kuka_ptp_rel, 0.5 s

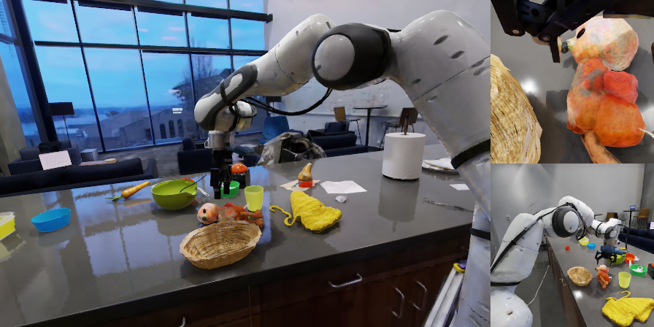R joints 7 35 -8 -83 16 110 -39, 679 60 104, -12 17 -98, 55 -81 -21, 88. Camera 37 500 424, 73 -63 -26, -66 -75 -6

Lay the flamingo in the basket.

PTP_REL {A1 -0.16, A2 1.70, A3 1.03, A4 -2.08, A5 0.11, A6 3.88, A7 -0.22}
GRIP(88.1)
